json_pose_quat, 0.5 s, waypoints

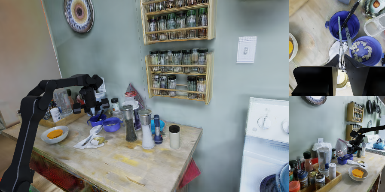R 470 135 122, 23 30 -92, 76 -65 -2, 9. Camera -83 -604 533, 77 53 -35, 53 -84 -10
{"arm": {"position": [0.470, 0.135, 0.122], "rotation": [0.090, -0.892, -0.409, -0.171], "gripper": 0.009}}

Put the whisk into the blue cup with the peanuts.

{"arm": {"position": [0.466, 0.126, 0.133], "rotation": [0.085, -0.905, -0.380, -0.173], "gripper": 0.002}}
